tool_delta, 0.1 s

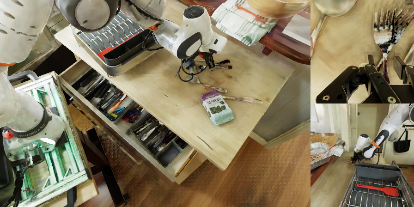R 269 761 597, 40 92 7, -18 0 98, 35. Camera 778, 1 89 46, 100 -1 0

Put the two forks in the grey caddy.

R500500500500500500465
